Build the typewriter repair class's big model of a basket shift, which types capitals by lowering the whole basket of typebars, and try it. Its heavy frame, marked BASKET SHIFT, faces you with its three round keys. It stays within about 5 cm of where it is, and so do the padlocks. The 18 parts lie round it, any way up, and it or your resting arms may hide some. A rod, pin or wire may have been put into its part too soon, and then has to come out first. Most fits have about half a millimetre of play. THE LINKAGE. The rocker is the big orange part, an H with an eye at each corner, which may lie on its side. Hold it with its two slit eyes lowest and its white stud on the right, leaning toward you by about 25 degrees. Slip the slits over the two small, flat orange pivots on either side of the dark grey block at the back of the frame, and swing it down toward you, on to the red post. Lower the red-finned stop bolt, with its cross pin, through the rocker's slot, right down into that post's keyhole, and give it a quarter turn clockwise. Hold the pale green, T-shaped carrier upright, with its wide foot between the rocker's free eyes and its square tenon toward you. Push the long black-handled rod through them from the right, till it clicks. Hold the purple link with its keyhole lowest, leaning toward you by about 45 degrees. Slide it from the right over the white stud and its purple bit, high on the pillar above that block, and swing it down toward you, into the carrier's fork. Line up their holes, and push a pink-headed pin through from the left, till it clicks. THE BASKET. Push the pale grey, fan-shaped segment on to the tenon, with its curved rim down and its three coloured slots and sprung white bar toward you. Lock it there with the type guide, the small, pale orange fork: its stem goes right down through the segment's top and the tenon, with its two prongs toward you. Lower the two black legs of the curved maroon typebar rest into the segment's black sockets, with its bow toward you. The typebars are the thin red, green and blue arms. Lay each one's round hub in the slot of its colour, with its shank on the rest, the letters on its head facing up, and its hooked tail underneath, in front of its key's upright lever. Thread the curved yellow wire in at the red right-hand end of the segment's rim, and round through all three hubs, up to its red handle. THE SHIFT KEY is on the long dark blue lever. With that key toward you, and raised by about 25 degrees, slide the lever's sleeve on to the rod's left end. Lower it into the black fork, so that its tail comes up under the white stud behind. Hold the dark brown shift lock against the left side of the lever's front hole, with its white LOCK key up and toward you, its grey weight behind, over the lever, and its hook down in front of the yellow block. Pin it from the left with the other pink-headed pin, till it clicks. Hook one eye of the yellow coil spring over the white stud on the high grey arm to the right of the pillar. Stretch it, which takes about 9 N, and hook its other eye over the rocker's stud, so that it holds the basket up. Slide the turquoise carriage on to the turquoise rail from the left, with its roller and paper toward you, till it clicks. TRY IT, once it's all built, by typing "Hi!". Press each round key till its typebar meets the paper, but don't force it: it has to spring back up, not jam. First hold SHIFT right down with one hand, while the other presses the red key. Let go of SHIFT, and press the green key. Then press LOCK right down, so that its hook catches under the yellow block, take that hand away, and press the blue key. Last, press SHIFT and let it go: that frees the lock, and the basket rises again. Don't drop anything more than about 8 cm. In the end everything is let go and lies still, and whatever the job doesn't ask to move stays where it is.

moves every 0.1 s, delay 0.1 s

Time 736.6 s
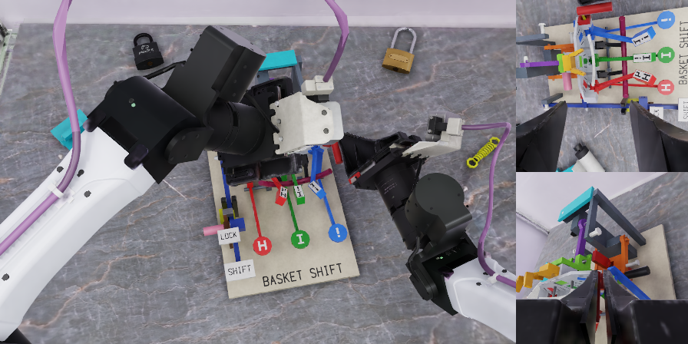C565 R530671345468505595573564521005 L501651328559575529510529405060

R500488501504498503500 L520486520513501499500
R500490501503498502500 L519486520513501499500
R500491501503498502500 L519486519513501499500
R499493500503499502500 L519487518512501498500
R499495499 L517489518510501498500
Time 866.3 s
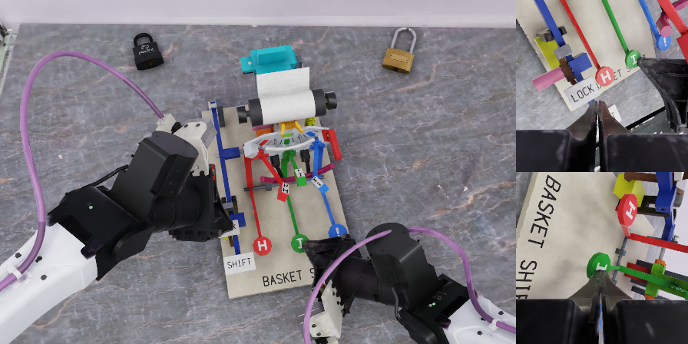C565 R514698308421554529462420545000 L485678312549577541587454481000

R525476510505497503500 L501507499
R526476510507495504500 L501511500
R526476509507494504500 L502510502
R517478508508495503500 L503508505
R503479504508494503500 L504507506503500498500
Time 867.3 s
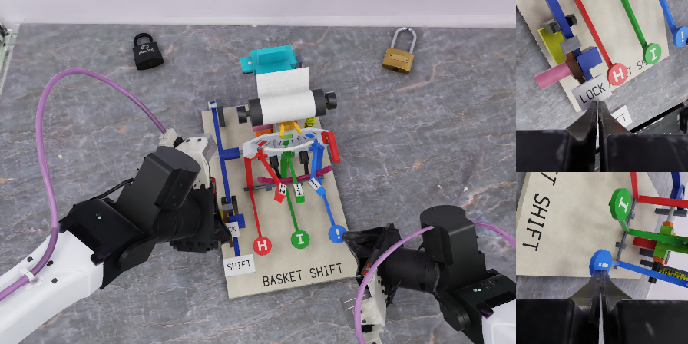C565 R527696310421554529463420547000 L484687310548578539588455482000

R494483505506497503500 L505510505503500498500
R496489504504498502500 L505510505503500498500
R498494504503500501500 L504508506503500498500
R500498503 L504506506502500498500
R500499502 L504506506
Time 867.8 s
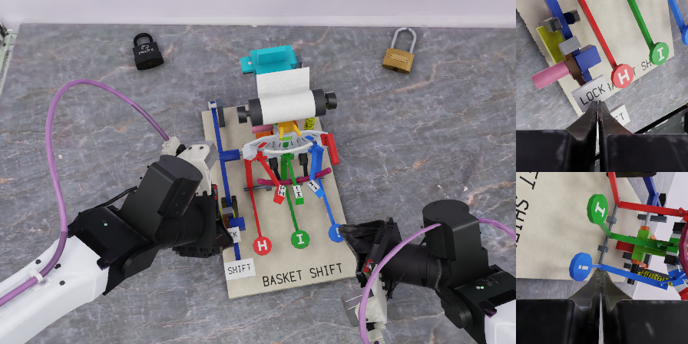C565 R526692311419550529463417542000 L484690309549578539587455481000

R500499502 L503506506
L503506505
L502506505
R501502500 L503505505
R502503500 L503504505
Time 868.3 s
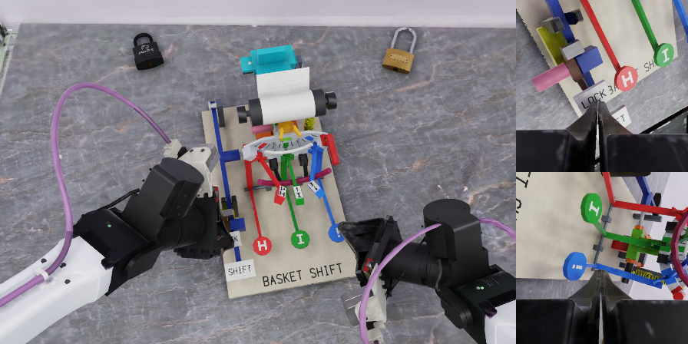C565 R526691312418549530464416540000 L484692309549578539587455481000

R502503500 L502505505
R502503500 L502506504
R502503500 L502507503
R502503499 L502508503
R502503499 L501508503
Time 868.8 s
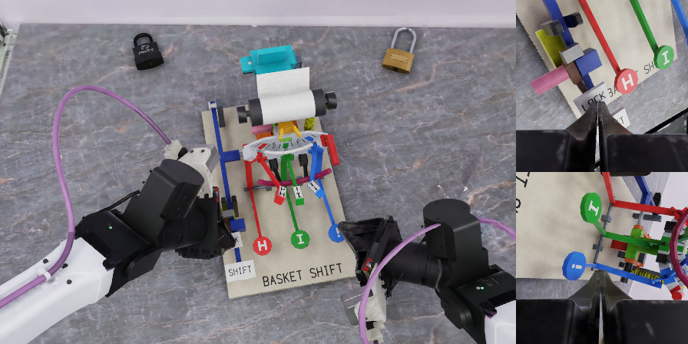C565 R526691312419549530464416540000 L485693310550577540587454481000

R501503499 L501507503
R501503499 L500507502
R501503498 L500507502
R501503498 L500507502
R500503498 L500507502
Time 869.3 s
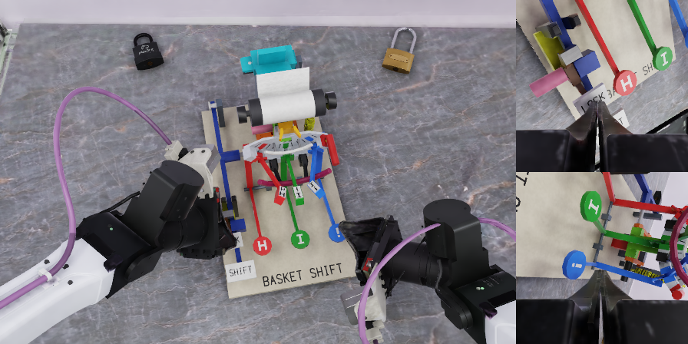C565 R526691312419550531464416541000 L485693310551576541586453481000

R500502499 L499507501
L498507500
L497507499
L497507500
L496504501
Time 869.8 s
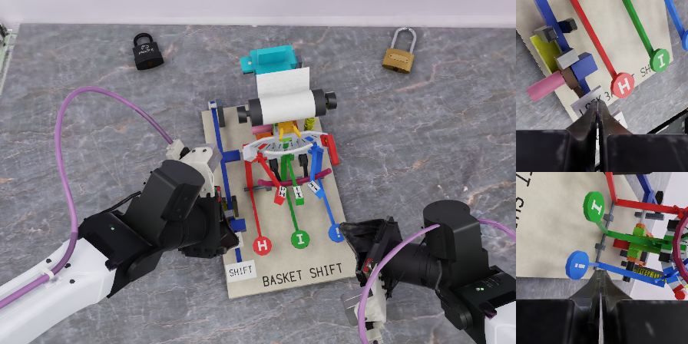C565 R526692312419550530464416541000 L486693311552575541586452480000

L495501502499498502500
L495499502
L495496502
L496494501
L496492502
L496490502
L496488503
L497485503
L498481504
L499476505
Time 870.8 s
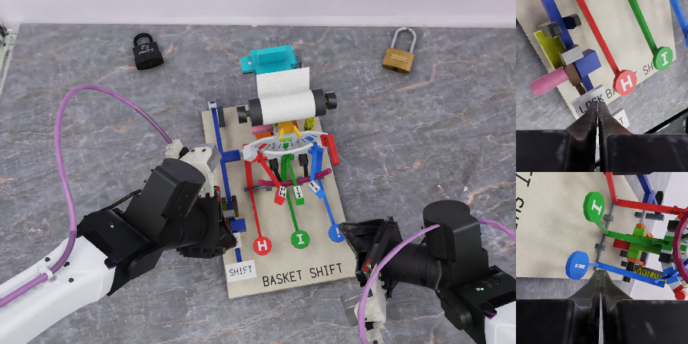C565 R526692312419550530464416541000 L485693310549578539587454482000

L500472505502500499500
L500468505
L500466506503501498500
L502463504503501498500
L502462501503501497500
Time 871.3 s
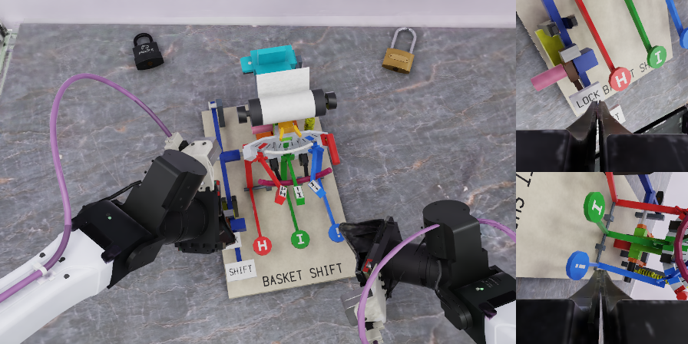C565 R526692312419550530464416541000 L485688311548579538588455483000

L504466492504501498500
L505471485503501498500
L506475483503500498500
L505479488503499497500
L504481492502498498500
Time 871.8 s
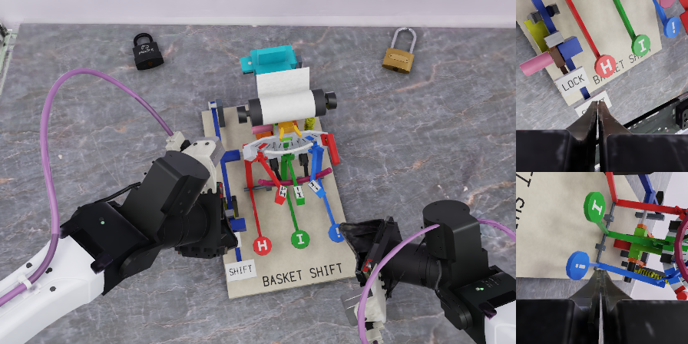C565 R526692312419550530464416541000 L487683306549578538587455480000

L503483493502498498500
L503485492
L503484492502499497500
L503483492502499497500
L502484492502499497500
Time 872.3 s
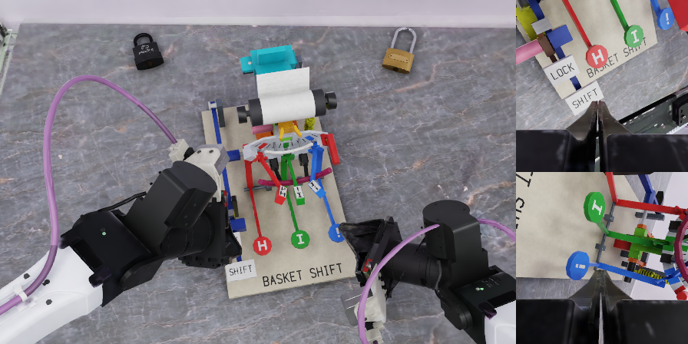C565 R526692312419550530464416541000 L488681303549578539587455481000

L502486492502499498500
L501488494
L500489497
L499490499
L498490499
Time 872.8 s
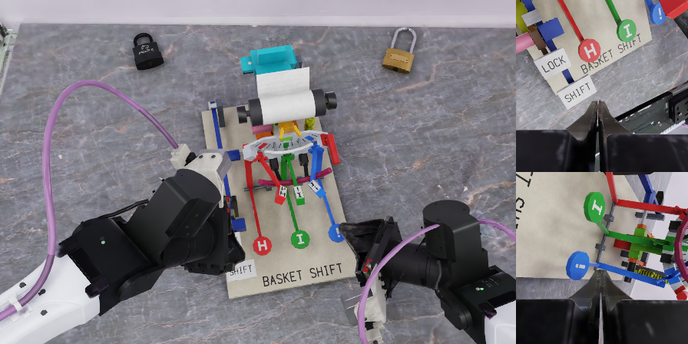C565 R526692312419550530464416541000 L489680301549578539587455481000

L499490499
L499490499
L499490500
L500493500
L501495501
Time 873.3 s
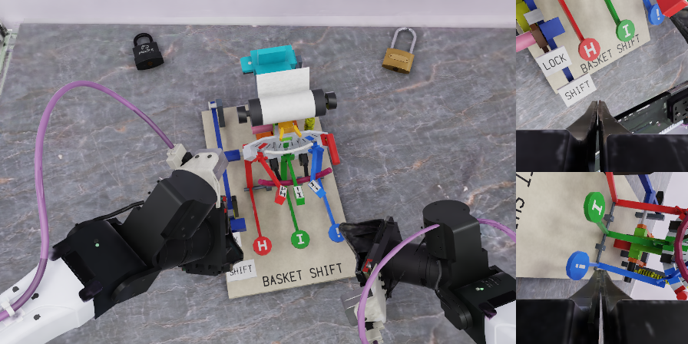C565 R526692312419550530464416541000 L488678301549577540587454481000

L501497501
L502497501
L502496502
L502496502
L502497502
L501498501
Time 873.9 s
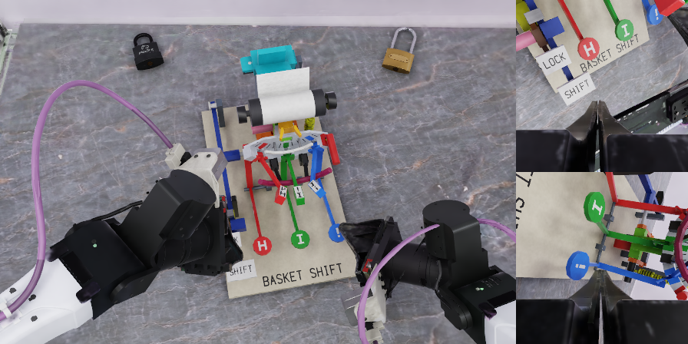C565 R526692312419550530464416541000 L489678301550577541587454481000

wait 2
R500504500
R500509500
R500513500
R500514500
R499510500
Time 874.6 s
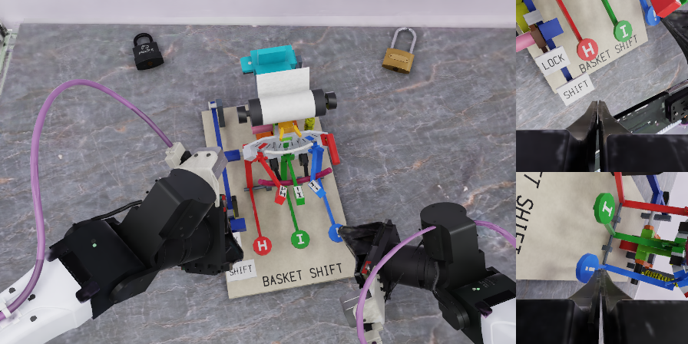C565 R526696311419551529463418543000 L489678301550577541587454481000

R498508499503499501500
R498508498
R500511496
R501513496
R501512496
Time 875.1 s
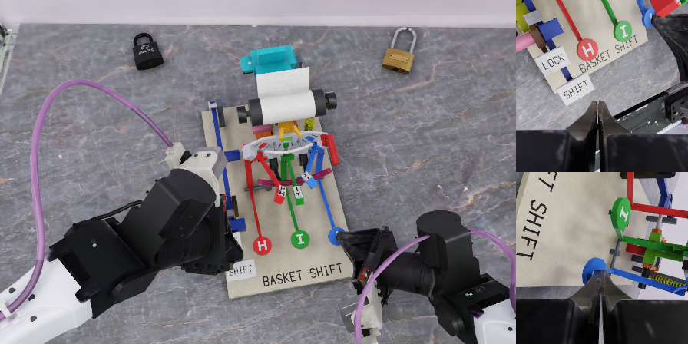C565 R526700310419550529463417541000 L489678301550577541587454481000

R501512497
R500512497
R500512498
R500511498
R501508499
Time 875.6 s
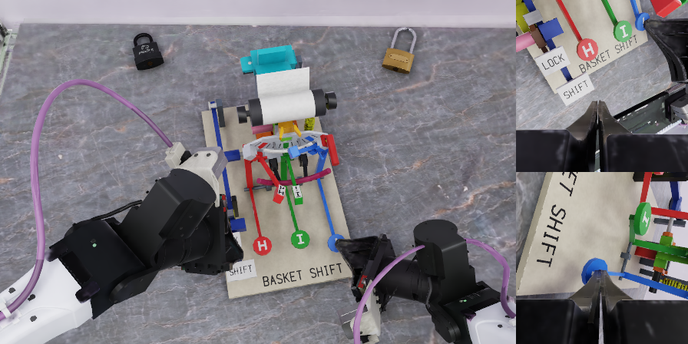C565 R526705308419550529463417541000 L489678301550577541587454481000

R501506500
R501506500
R501507500
R501507499
R501507499
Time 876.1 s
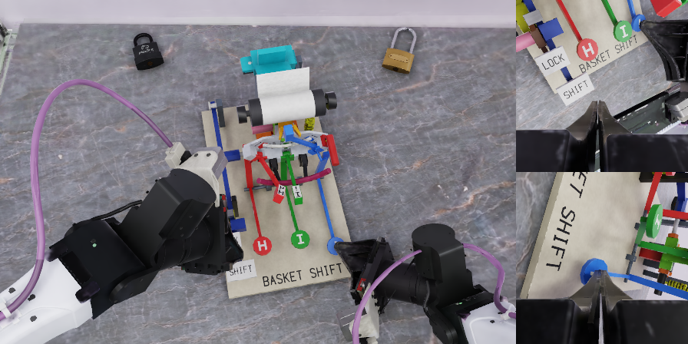C565 R526707308418550529463416541000 L489678301550577541587454481000

R501507499
R501505499
R501503500
R502503499
R502503499
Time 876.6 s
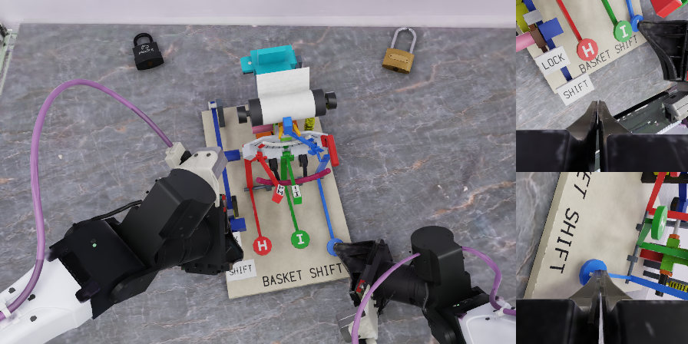C565 R526708308418549530464416539000 L489678301550577541587454481000

R502503499
R502503499
R502503499
R502503499
R502503499
R502503499
R502503499
R502503499
R502503499
R502503499
R501503499
R501503499
R501503498
R501495500
R500488501
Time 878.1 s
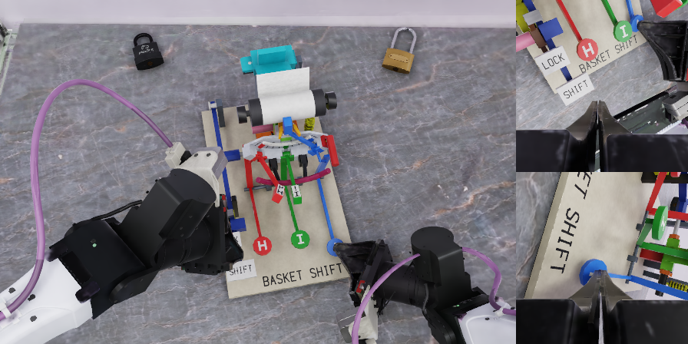C565 R526708308418549530464415539000 L489678301550577541587454481000

R501481503
R500475506
R497470511
R496468513
R496467513503499502500 L501507500
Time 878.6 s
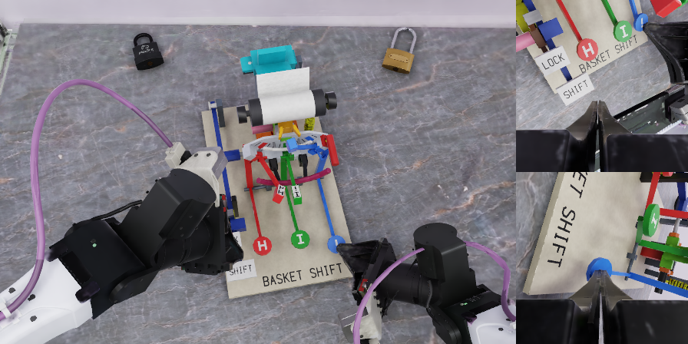C565 R527704308419552528462418543000 L489678301550577541587454481000

R496466513503499502500 L501515500
R497465511504499502500 L501522499
R496464509504499502500 L499530497
R496459507505499502500 L498533496
R497458506505499502500 L499531496
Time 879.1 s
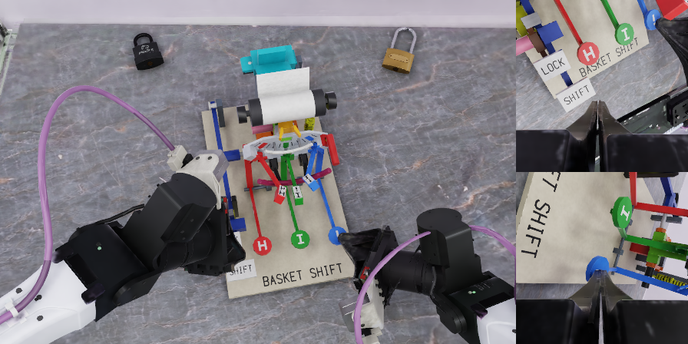C565 R526697310420553529462419544000 L489682301550576541586454480000

R497463505504499502500 L499523497
R496471506504498503500 L499521497
R496478506504498503500 L499520497
R495480507505498503500 L498520496
R494478508507498504500 L498520495
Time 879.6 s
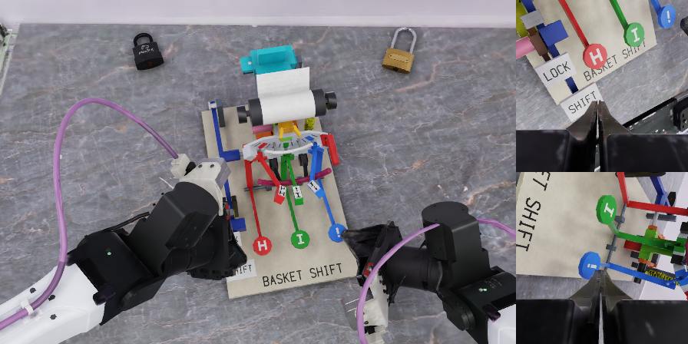C565 R527693309421555527461420547000 L490687301551575542586453480000

R494476509507498504500 L498518495
R494476510508498504500 L498517495
R494477509507498504500 L497518495
R495483506506498503500 L496519494498500502500
R496489502504498503500 L496519494498500502500
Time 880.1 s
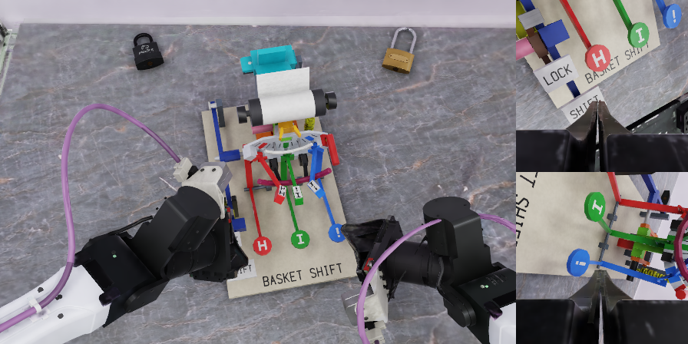C565 R526689311420553530462418544000 L490689301551575542586453480000

R497493500503498502500 L496518494498500502500
R497495500502498502500 L496518494498500502500
R498497500 L496518494
L496519494498500502500
L496519494498500502500
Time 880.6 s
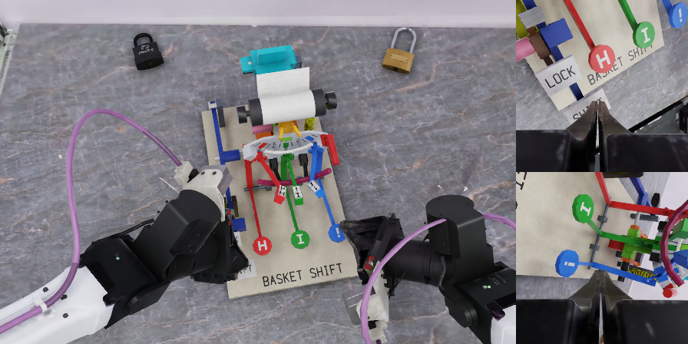C565 R526687311418550529464417541000 L490692301551575542586453480000

L496516494498500502500
L496514494
L496512494
L496512494498500502500
L495513493498500503500
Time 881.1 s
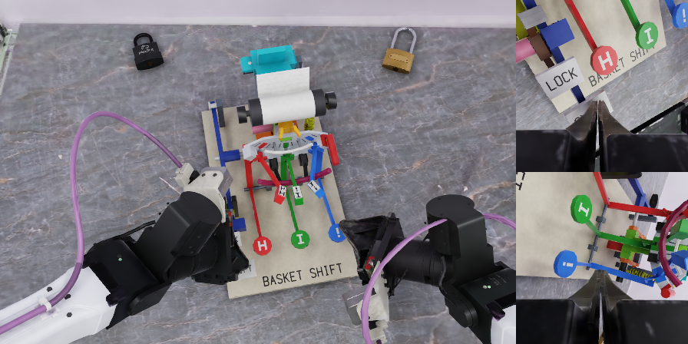C565 R525687311418550529464416541000 L490693302551575542586452480000

L495513493498500503500
L495511494498500503500
L496508496
L497506497
L497505497
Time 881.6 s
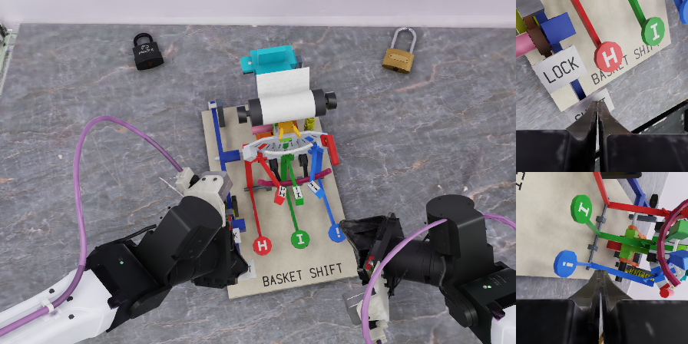C565 R525687311418550529464416541000 L490695301551575542586453480000

L497505497
L497505497
L497505497
L497504498
L497504498
L497504498
L497504498
L497504498
L497504498
L497504498
R506494501 L497498499
R511488502 L496493500499499501500
R514482501 L496488501
R514479497 L496483502
R514482494499497500520 L497477502
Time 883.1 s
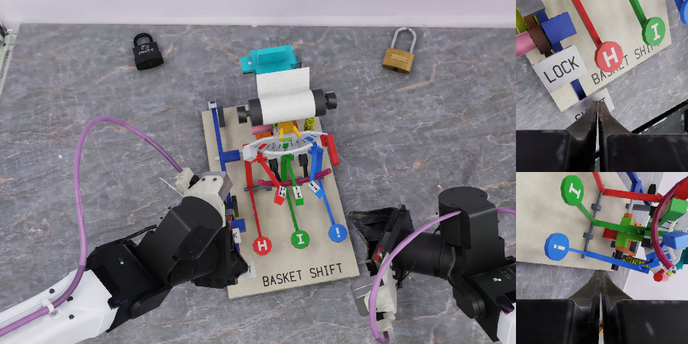C565 R530682314419549533465416540000 L489695300549577541587454481000

R516486492498497500520 L498474503500500499500
R517489492497497500538 L501469504
R515490491496499501522 L503464507503500496500
R508493490496498501514 L506464509505501494500
R501497488496497501500 L508466511506500493500
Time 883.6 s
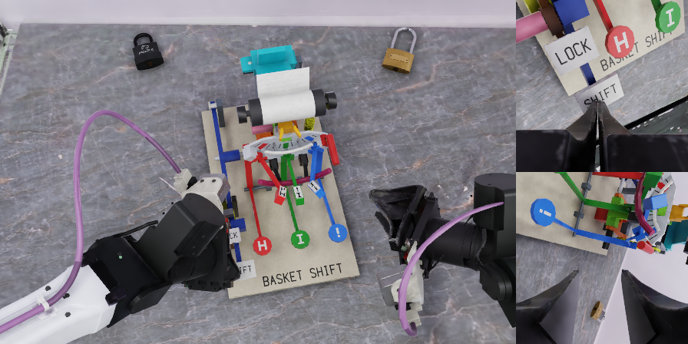C565 R538677316421550535465416541040 L487693298545582536589458484000

R497500489497497501500 L508469512507500493500
R497501491497497501500 L509470512507500493500
R497499492498498501500 L510470513507500492500
R497499493498498501500 L511469514507500492500
R497498494 L510472513507500492500
